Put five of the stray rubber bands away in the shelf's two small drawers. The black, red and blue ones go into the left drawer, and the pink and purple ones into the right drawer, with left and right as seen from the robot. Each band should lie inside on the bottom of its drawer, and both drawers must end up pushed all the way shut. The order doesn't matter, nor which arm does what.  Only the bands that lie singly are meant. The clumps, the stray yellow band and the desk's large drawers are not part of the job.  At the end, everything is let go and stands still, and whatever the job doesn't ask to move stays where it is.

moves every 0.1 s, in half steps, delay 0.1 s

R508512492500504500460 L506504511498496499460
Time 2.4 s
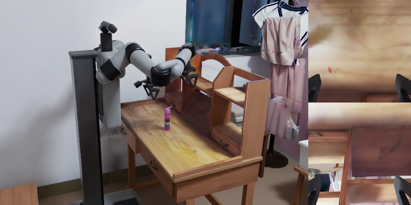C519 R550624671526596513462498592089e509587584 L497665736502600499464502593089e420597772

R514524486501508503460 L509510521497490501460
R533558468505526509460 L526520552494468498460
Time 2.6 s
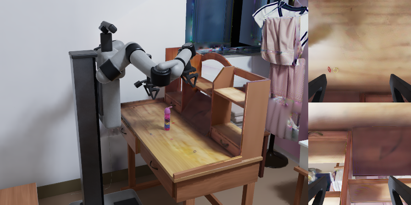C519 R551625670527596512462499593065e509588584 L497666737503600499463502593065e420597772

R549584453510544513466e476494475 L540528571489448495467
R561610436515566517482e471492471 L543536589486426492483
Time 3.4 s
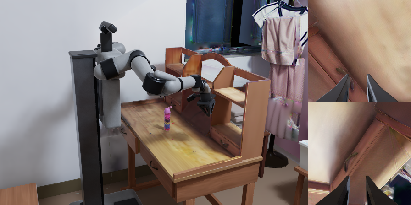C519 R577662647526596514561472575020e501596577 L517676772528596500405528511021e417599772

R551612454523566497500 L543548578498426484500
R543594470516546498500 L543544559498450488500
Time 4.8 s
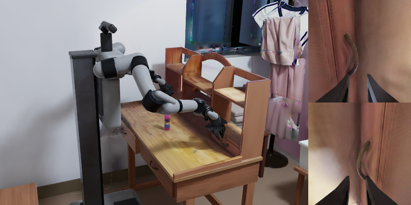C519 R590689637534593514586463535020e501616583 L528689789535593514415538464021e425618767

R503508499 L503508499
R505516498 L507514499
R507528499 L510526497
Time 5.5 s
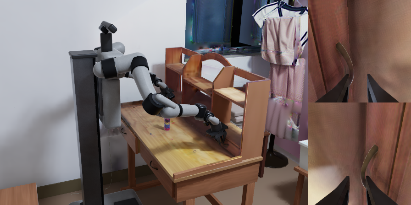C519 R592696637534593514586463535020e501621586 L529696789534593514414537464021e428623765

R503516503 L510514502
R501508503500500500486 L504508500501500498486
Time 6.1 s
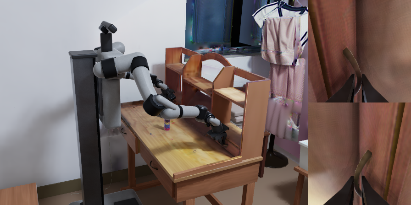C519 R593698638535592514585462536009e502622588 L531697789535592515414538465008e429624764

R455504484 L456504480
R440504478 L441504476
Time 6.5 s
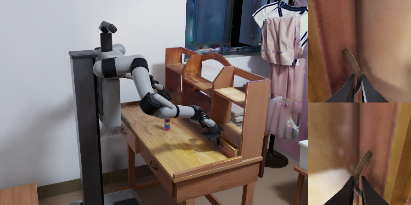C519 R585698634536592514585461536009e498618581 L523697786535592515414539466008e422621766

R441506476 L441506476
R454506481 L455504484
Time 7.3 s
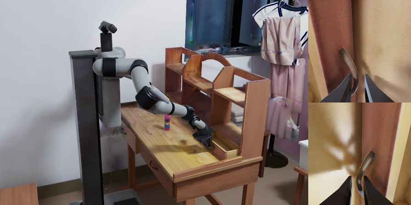C519 R573697630535593515585462536015e495609574 L511697781535593514414538466015e414612769

R479450487 L481448494
R482444482 L479442498
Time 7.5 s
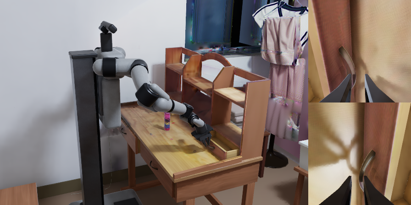C519 R570694630534593516585462536015e495604573 L509693779535593513414537465015e413608770

R487446479 L480446502
R491458485 L486460503
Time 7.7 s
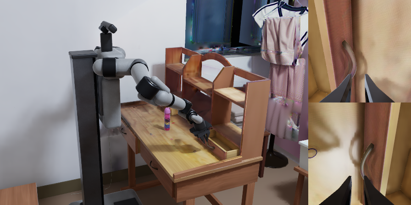C519 R569688629534593516585462536015e495596572 L507688778535593513414537465015e413600771

R494472489 L492468503
R495490491 L497484503
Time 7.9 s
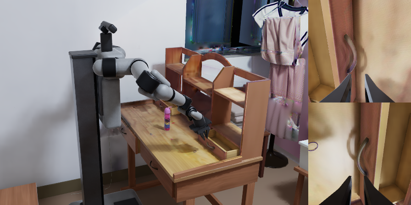C519 R568684628535592516585462536015e496590572 L506684779535593514414538465015e413594772

R498496495 L499494502
R500498496
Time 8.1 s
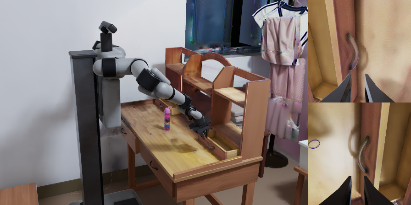C519 R568684628535592516585462536015e496589572 L506683779535593514414538466015e413592772

R500498496
R500498496
R500498496
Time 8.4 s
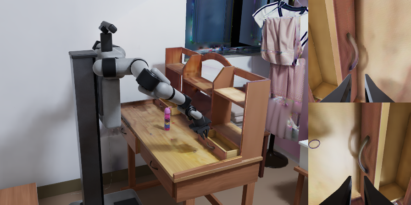C519 R568684628535592515585462536015e496589572 L506683779535593514414538465015e413592772

hold
hold
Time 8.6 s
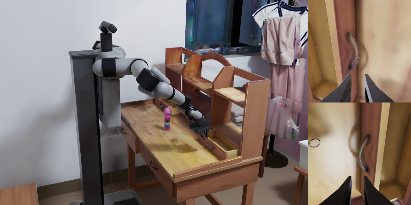C519 R568684627535593515585462536015e496589572 L506683779535593515414538465015e413592772

hold
hold
R490504509499500502519 L488502504499500502519
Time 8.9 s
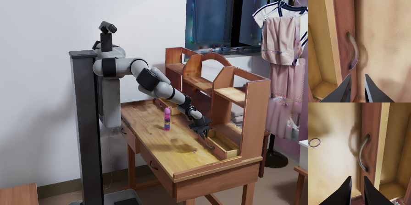C519 R568684627535593515585462536015e496589572 L506683779535593515414538465015e413592772

R480506518498498504519 L473506508498500504519
R452514543496492509510 L440514521499502513510
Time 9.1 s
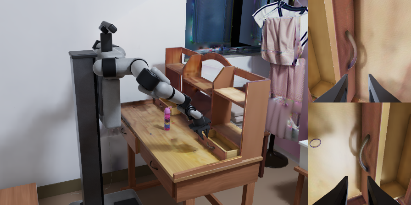C519 R567683628535593515585462536028e496589572 L504684780534593514414537464028e413591772

R431522562494488515500 L415520528501502520500
R407530583493480523500 L389526543502498531500
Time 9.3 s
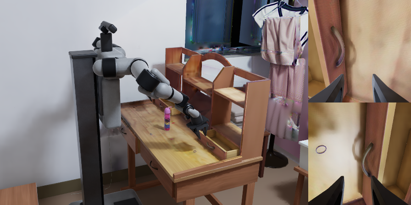C519 R563684632533594513585465539033e495591572 L498685780530595513412532465033e413585772

R400534586489476528500 L379528548501498539500
R397532592487474527500 L382530545499498539500
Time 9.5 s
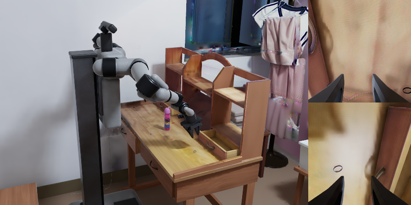C519 R554687640524596511584474547033e495598572 L487688784519597513409523464033e414580771

R398530594487474527500e507586535 L391534539499498534500
R407528589488478523500e515570547 L411540526498498525500
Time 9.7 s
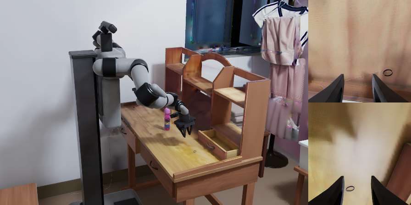C519 R542691649513599507581485557033e494607574 L476691789507599513408511463033e414577771

R438516583489482515500 L432542518499498517500
R465516564493488506500 L464534509498500510500
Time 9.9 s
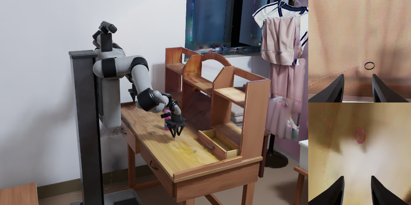C519 R532694657504600503577495564033e496614579 L468695791499599513408504462033e414577771

R459532548494492508500 L481528503
R476532522496496505500 L496516498
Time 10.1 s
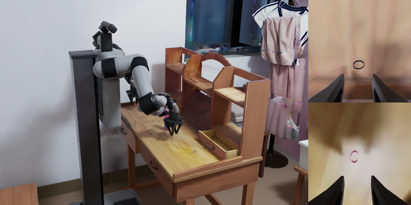C519 R528696663502600501574498567033e496620583 L465698792496599513408501461033e414578771

R494524510e511502515 L500508500
R501512503e512492507 L498502504
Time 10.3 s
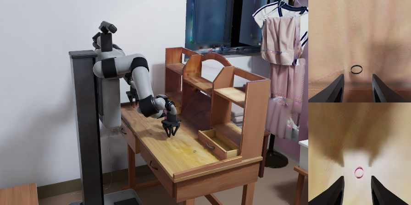C519 R525699665500600500574500568033e496622585 L465699791496599512408501461033e414580771

R504502502 L498500504
R507496505 L497502503
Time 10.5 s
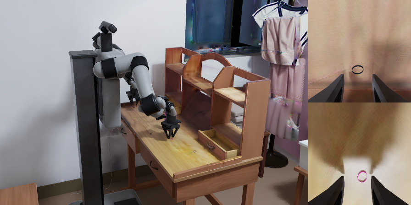C519 R525701664499600499573501568033e497621585 L465699791496599512408501462033e414580771

R505498504 L497502503
R505498504 L497502503
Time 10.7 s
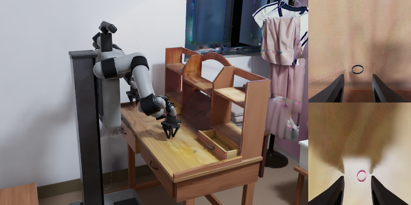C519 R525701664500600499574501568033e497621585 L465699792496599513408501462033e414580771

R504498506
R503498503
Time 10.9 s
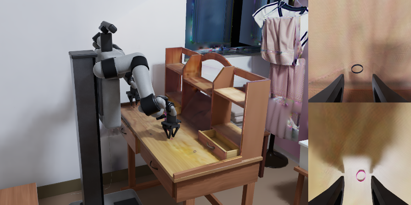C519 R525701665500600499574501568033e497621586 L464699792495599512408500462033e414580771

hold
hold
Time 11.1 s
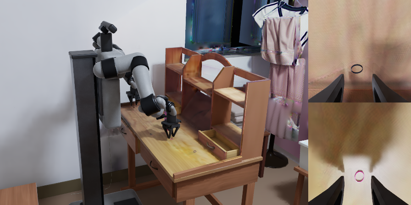C519 R525701665500600500574500568033e498622586 L464699792495599512408500462033e414580771

hold
R503508497499500502496 L501508503
R508514497 L501518507
R505516498 L498520504
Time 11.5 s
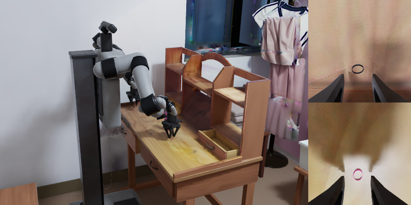C519 R527701665500600499574500567031e498622586 L465700793495599513407500462033e414581771

R497514501 L498516499
R497512503 L501510498
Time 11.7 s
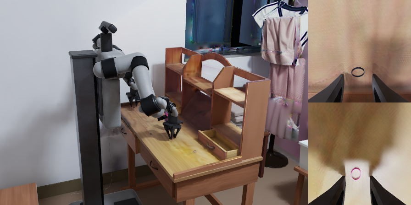C519 R528702664500600499574500567029e498622586 L464702793495599513408500462033e413583772

R496512500e507494505 L502508501
R495512502e507492505 L500506500
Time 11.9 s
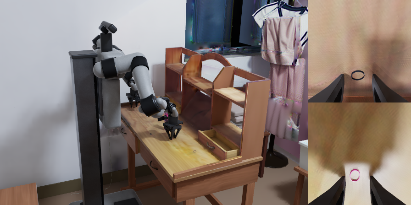C519 R528703664500600499574500567029e498622586 L464703793495599512407500462033e413584772

R497508501 L500506500
R497504501500500500479 L502504501502500501477
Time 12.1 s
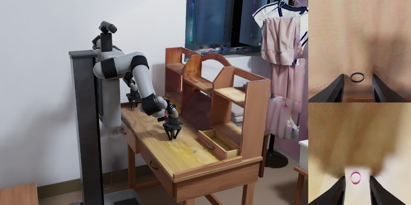C519 R528704664500600499574501567029e498622587 L464704793495599512407500462033e413585772

R497504501500500500479 L502502501503500499477
R494504498499500502482 L497502497500498500478
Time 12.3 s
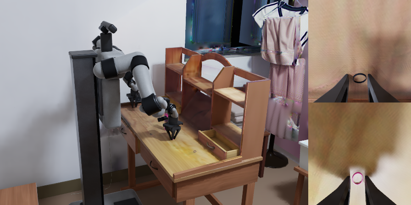C519 R528704665500600500574500567015e499622587 L465704793495599513407500463019e413585772

R494504498499500502488 L497502497500498500485
R496504498499500502488 L498500499500498500485
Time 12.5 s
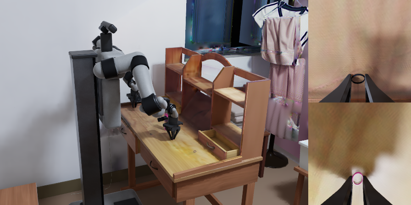C519 R528704665500600500574500567013e499622587 L465704793495599513407500463016e413585772

R496504498499500502488 L498500499500498500485
R496504498
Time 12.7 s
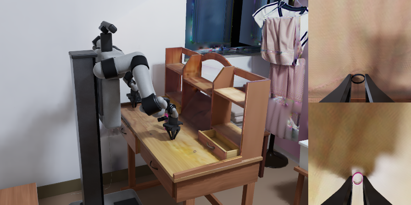C519 R528704665500600500574500567013e499622587 L465704793495599513407500463016e413585772

R496504498
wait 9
R496492498 L501490498
R494480498 L502478496
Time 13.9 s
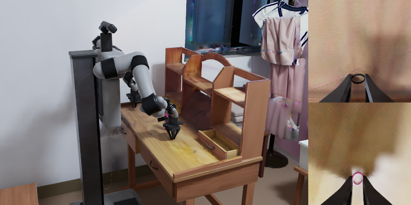C519 R528704665500600500574500567013e499621587 L465704793495599513408500462016e413585772

R504452491 L512452492
R522428483501502498490 L529426497502502496490
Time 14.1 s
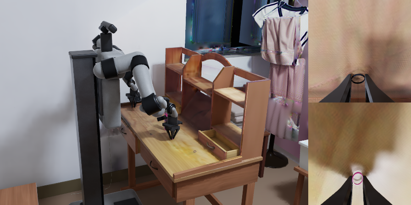C519 R526702665499600500574501567013e499620586 L464702792494599512408499461016e413582771

R573426465504510491490 L570416509502504490490
R608434453505516489490e516424476 L599420517502504486490
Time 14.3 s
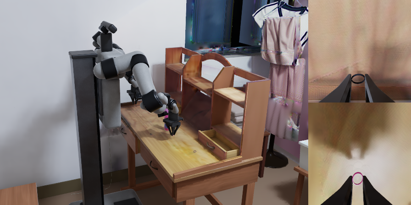C519 R529695663499600502575500566013e500615584 L467695792496599512408501461016e414577771

R629450445507520483490e514432482 L625440521499504480490
R635456450510522480490 L633460522497504477490
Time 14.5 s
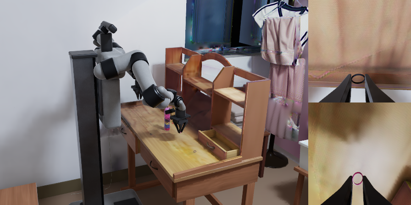C519 R541689658503600504579495561013e501609582 L478687794501599514408506462016e414577771

R633466449510526480490 L631478524495502476490
R626472450509526482490 L629486523495502476490
